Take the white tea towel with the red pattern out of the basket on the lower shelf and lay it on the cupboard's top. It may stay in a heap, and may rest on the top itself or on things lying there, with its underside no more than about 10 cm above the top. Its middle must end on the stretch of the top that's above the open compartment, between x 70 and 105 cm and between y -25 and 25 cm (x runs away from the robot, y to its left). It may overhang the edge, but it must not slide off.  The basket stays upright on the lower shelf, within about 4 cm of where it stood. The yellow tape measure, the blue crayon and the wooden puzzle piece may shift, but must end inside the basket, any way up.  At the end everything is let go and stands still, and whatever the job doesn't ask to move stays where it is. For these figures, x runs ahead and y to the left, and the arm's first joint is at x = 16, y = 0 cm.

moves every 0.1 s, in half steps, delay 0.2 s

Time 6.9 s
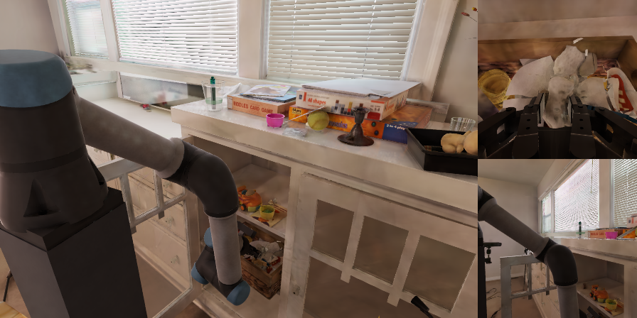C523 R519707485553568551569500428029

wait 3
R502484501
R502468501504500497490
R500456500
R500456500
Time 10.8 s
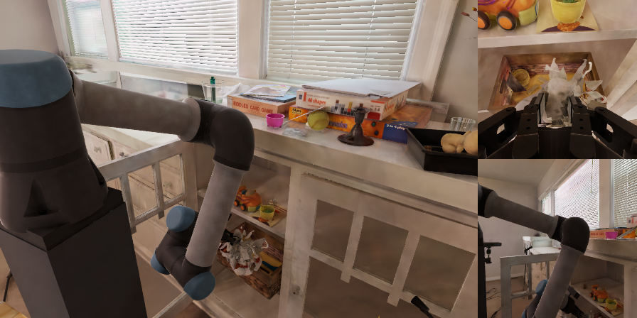C523 R494666456553567552569500428029

R450404450497498501490
R466380473496498503490
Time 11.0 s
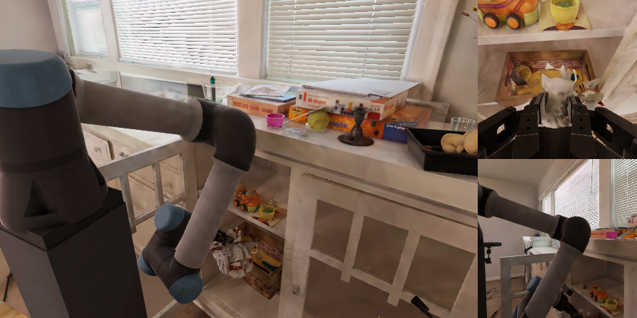C523 R488659449553567552569500428029

R478366490496496503490
R489356504496498503490
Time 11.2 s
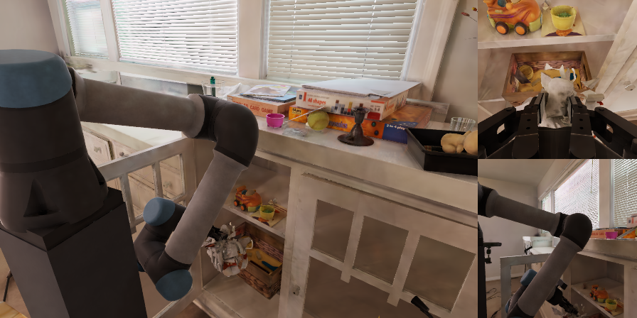C523 R484649446552568551570500429029

R491356509496496503490
R491356509496498505490
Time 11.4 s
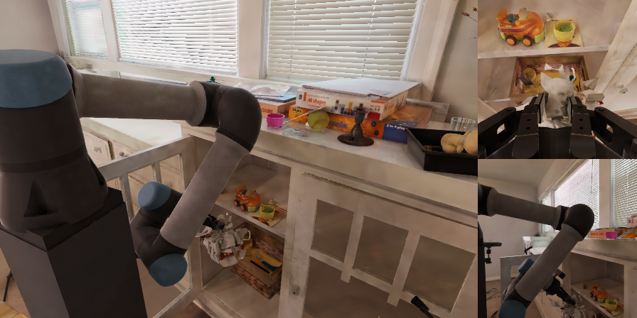C523 R483636446551569551571500429029

R491356509496496505490
R491356509496498505490
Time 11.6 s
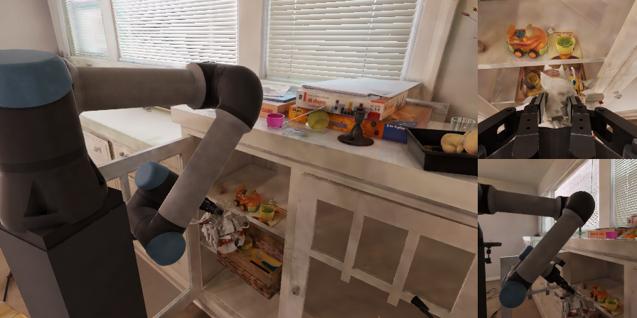C523 R482623447550570551571500430029

R490356511496496503490
R490356511496496503490
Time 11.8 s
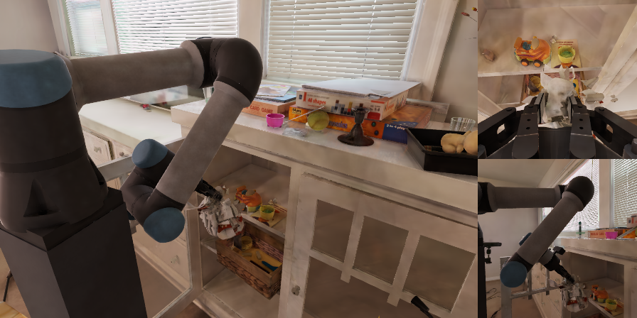C523 R482609448548572550572500431029

R491356509494496504490
R491356509494498504490
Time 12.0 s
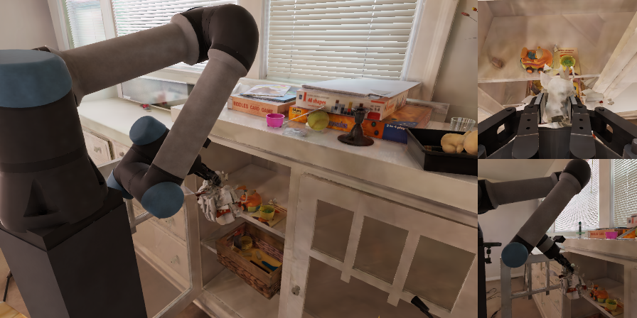C523 R481596449547573550573500431029

R489354508496498505490
R489356508496498503490
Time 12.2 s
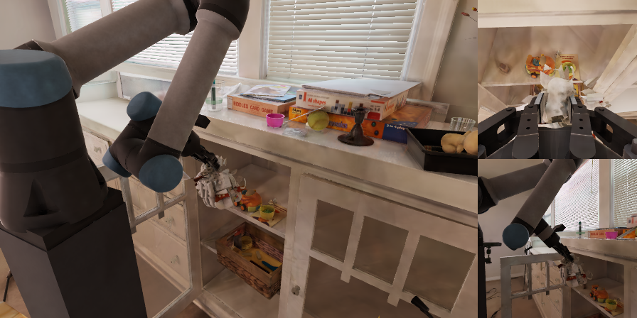C523 R480583449546574549573500432029

R491356509496496503490
R491356514496496503490
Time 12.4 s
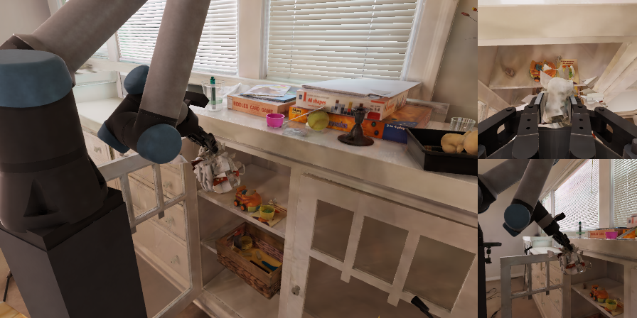C523 R479570450544576548574500432029

R495354515496496503490
R502358529
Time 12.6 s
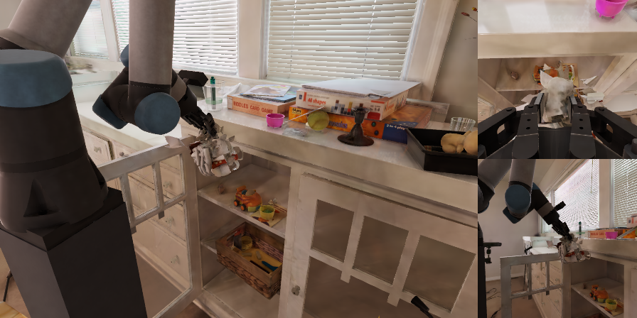C523 R479557451543577548575500433029

R513362544496498503490
R526374567
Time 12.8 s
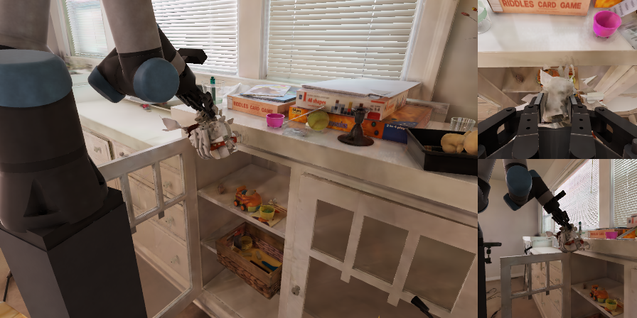C523 R478544453542578547575500434029

R537382581
R548402600
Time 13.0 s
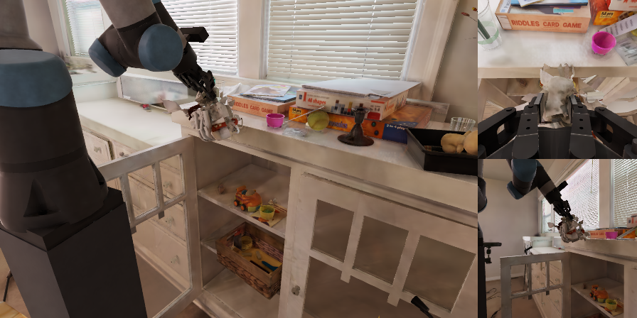C523 R480532458540579547576500434029

R554416607
R559428614
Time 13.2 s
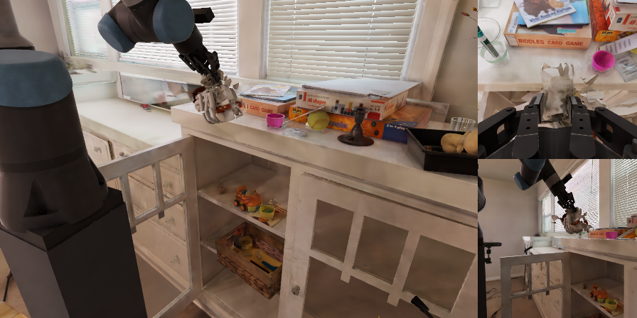C523 R484523467540579547576500435029

R561434615
R566444617501500498490
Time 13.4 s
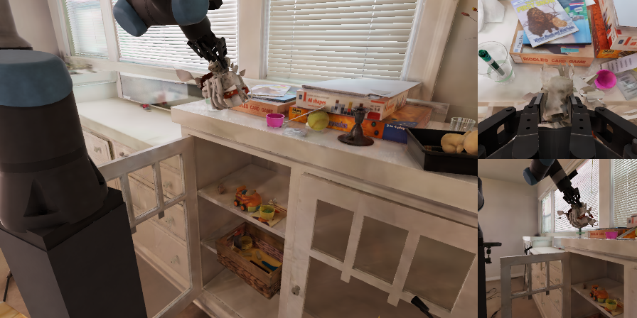C523 R489516477541579547576500435029

R570454619504500497490
R578472616507500494490
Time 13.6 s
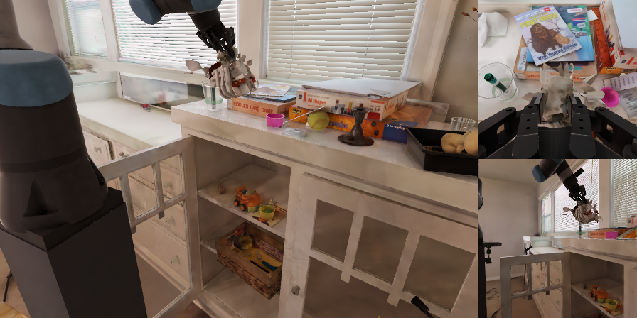C523 R495510487541578547576500435029

R583486614508500493490
R579500599509500491490
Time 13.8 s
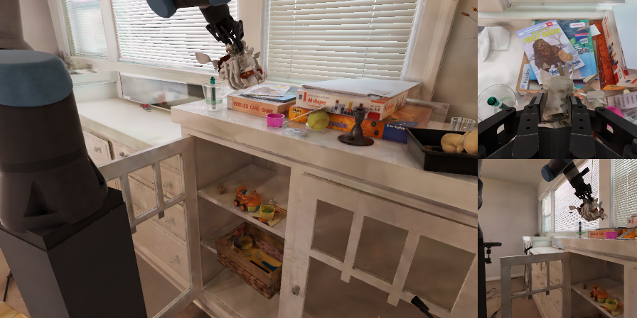C523 R502507498542577549576500435029

R573502589509500491490
R558508569508500493490
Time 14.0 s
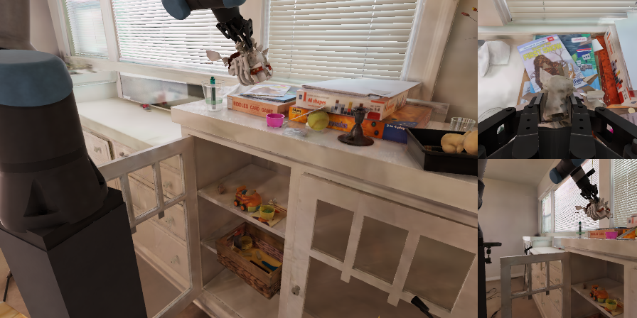C523 R510507508544574551576500435029

R550512559507500494490
R535522538504500495490
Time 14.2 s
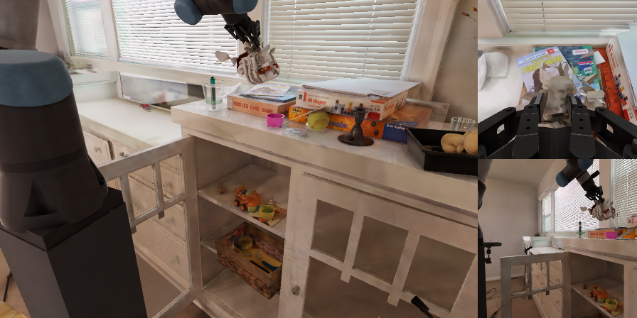C523 R515507514546572553576500435029

R528528531
R517536519
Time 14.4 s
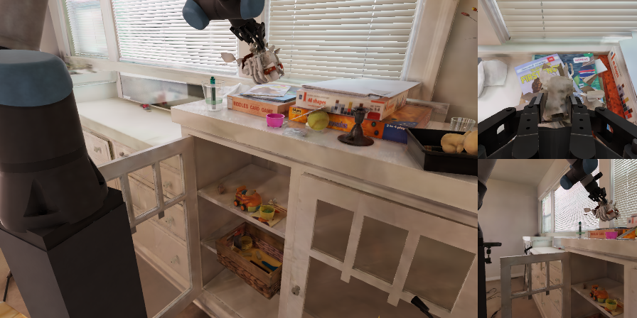C523 R519509518547570554576500435029

R515538516
R512536512
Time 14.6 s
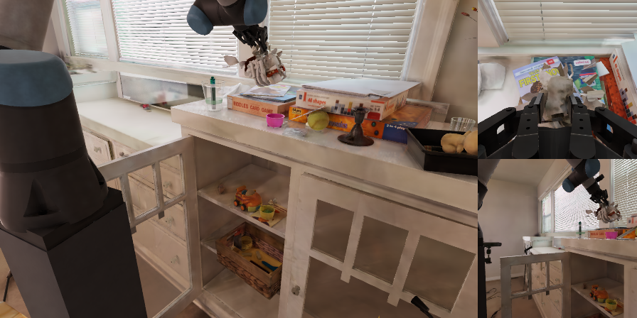C523 R520512520547570554576500435029

R510532511
R507518508
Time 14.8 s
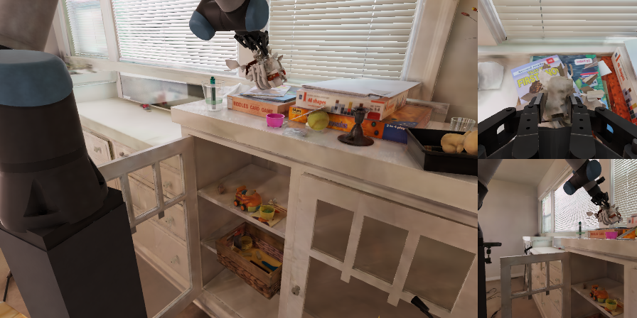C523 R521515521547570554576500435029

R505508504
hold
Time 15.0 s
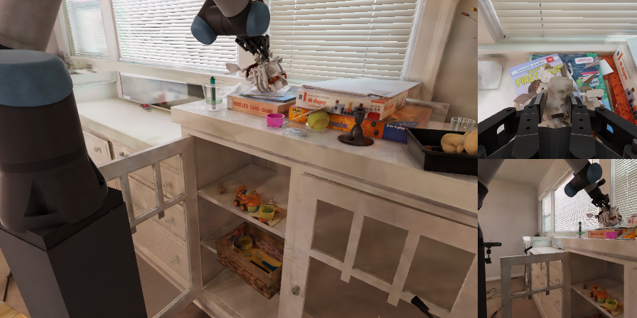C523 R522517522547570554576500435029

hold
hold
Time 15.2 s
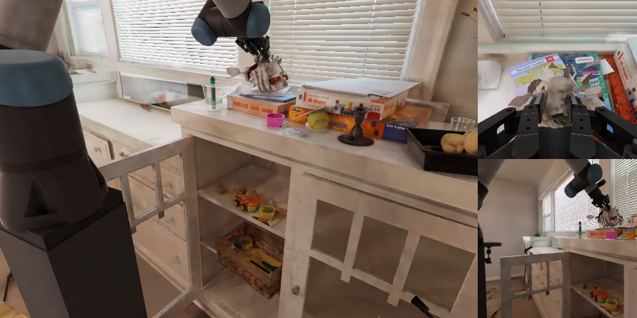C523 R522517522547570554576500435029

hold
hold
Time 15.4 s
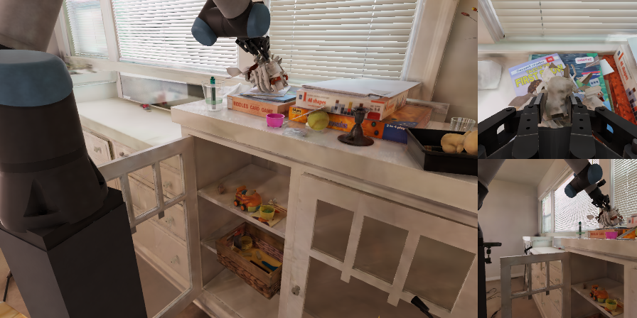C523 R522517522547570554576500435029

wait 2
R500502500500500500531
R500502500500500500531
R500500500500500500531
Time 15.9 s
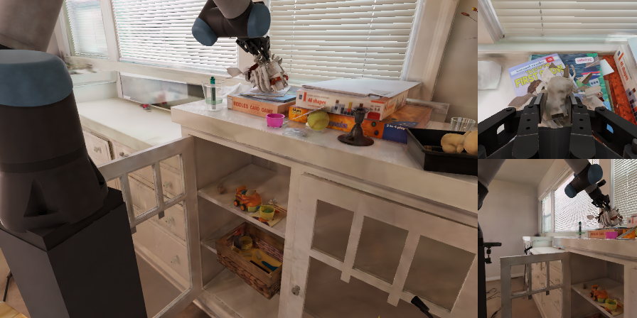C523 R522517522547570554576500435029

R501500498500500500523
R501500498500500500511
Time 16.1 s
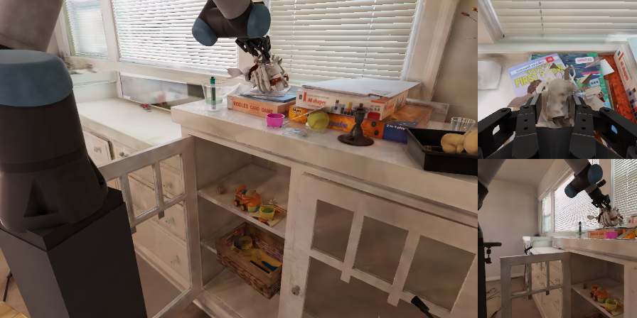C523 R522518522547570554576500435049

hold
hold
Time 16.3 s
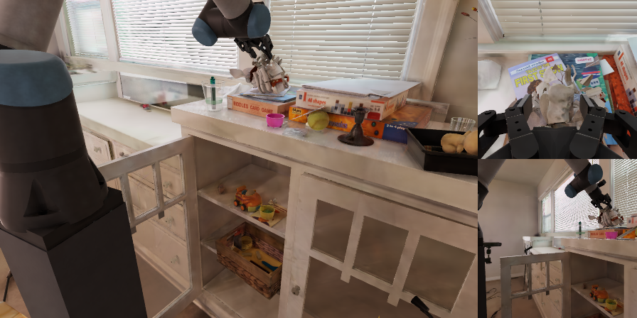C523 R522518522547570554576500435060

hold
hold
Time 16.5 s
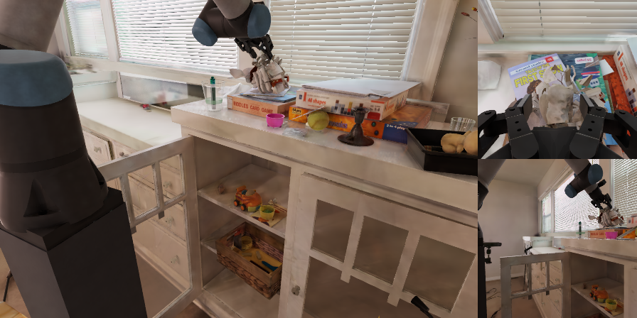C523 R522518522547570554576500435060

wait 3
R491488491500500500525
R483476483500500500525
R470456466500500500524
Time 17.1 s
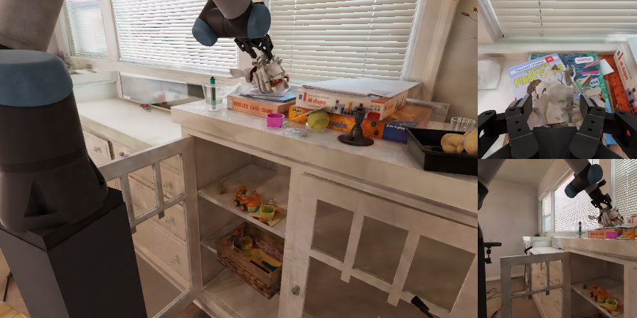C523 R522517522547570554576500435061

R461444455500500500512
R452436442
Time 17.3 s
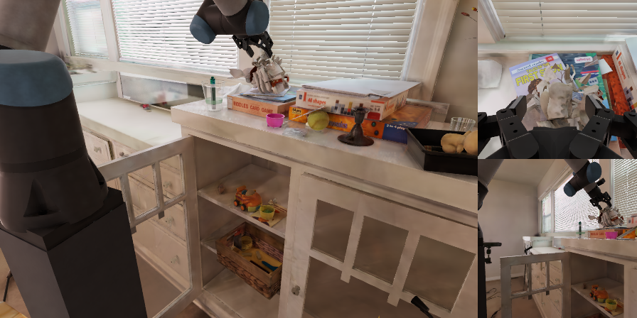C523 R520514519547570554576500435084

R448438436499500502500
R441452419496500505500
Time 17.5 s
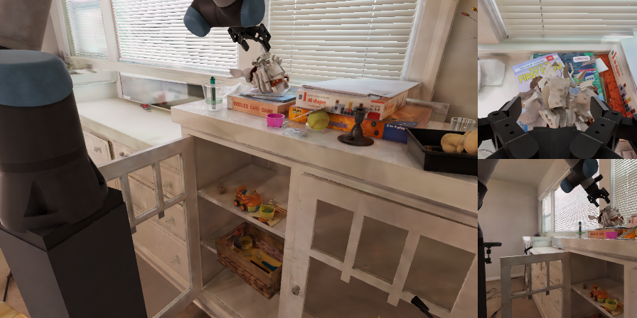C523 R516508514547570554576500435085

R434462405492500507500
R430476390489500510500
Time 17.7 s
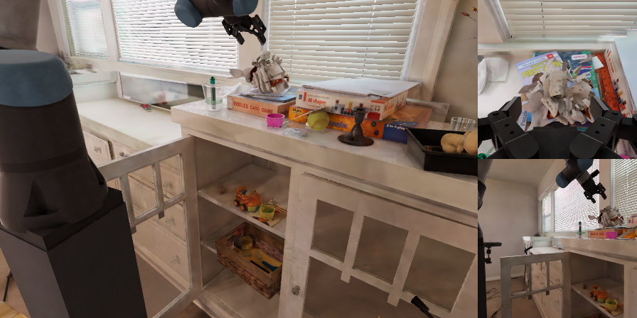C523 R511503508546571554576500435085

R428482385488500512500
R431488384486500511500
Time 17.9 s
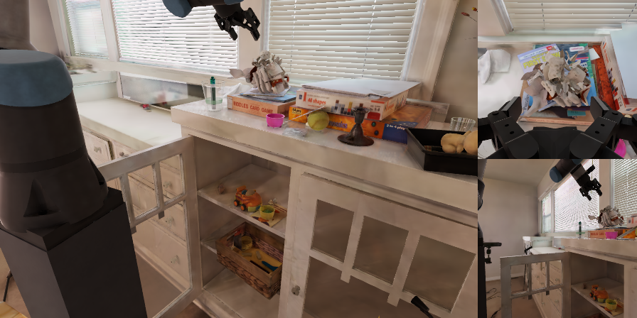C523 R504501498544574551576500435085

R432488386486500511500
R439488399489500510500
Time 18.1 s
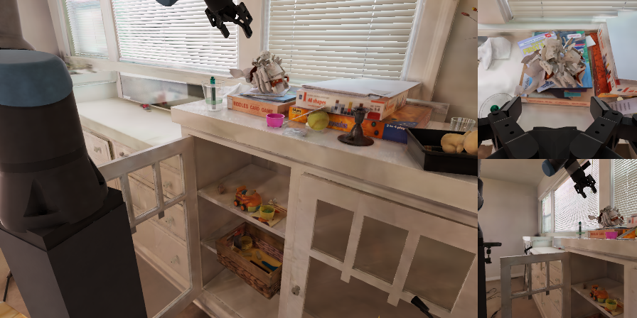C523 R498500487541578548576500435085

R445490410491500509500
R456492429492500507500
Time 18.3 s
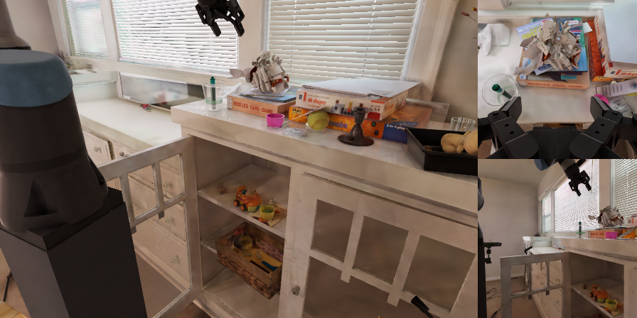C523 R492499477539581544576500435085

R463494438493500506500
R474496457494500504500
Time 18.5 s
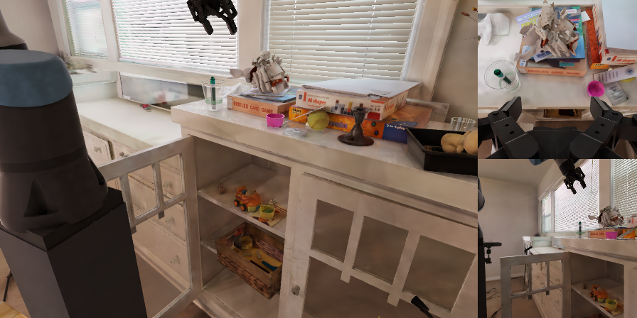C523 R488498470537583543576500435085

R481498469
R492500485
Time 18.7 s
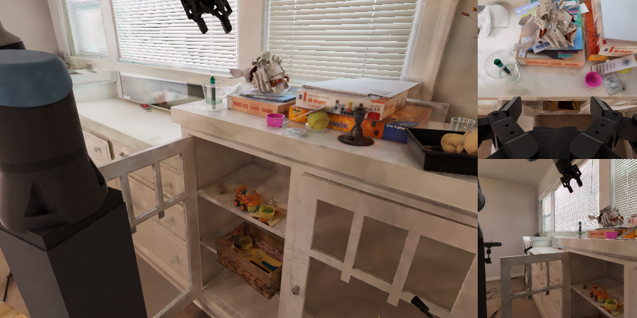C523 R485497465535584541576500435085

R496500494
hold
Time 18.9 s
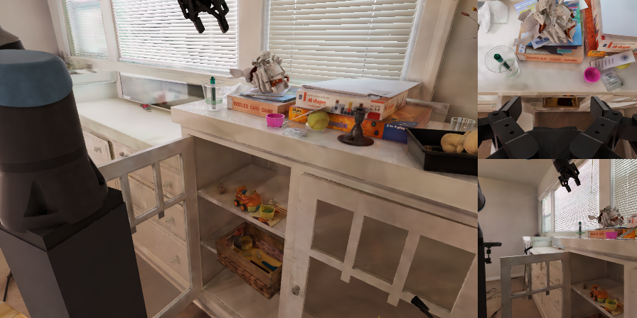C523 R484497464535584540576500435085

hold
hold
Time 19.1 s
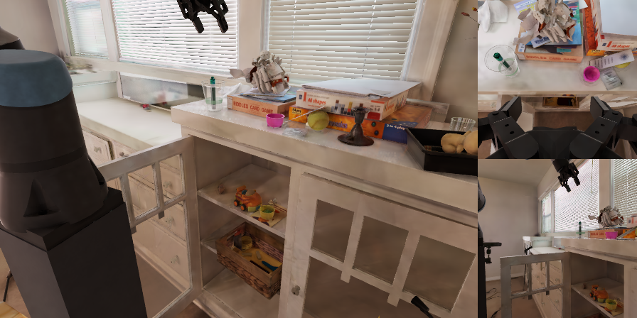C523 R484497464535584540576500435085

hold
hold
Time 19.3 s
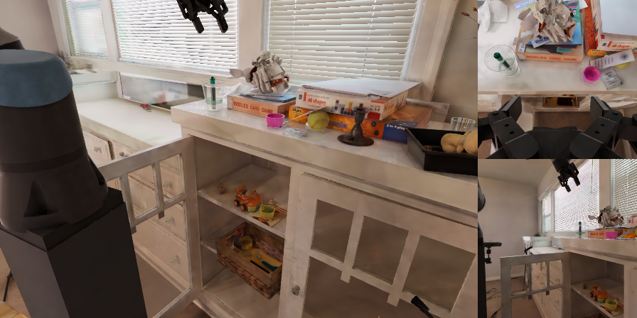C523 R484497464535584540576500435085

hold
hold
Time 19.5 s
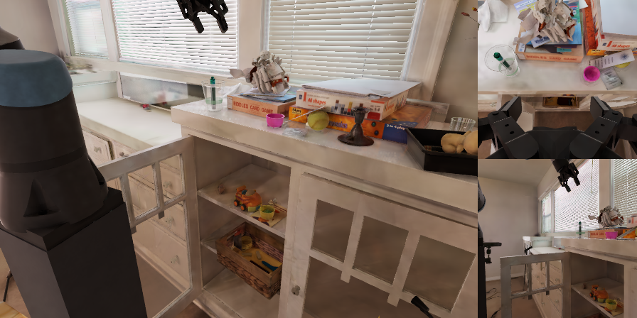C523 R484497464535584540576500435085

hold
hold
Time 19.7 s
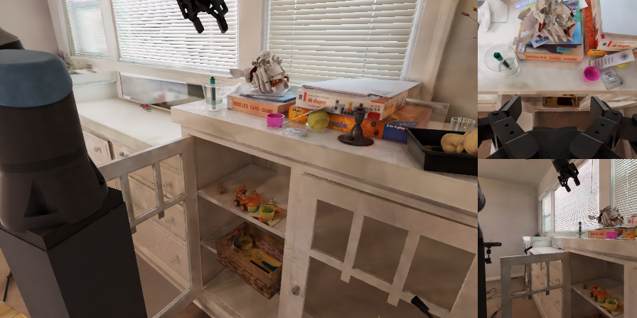C523 R484497464535584540576500435085

hold
hold
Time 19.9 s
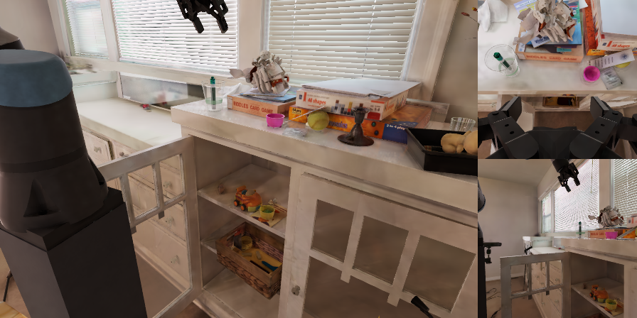C523 R484497464535584540576500435085

hold
hold
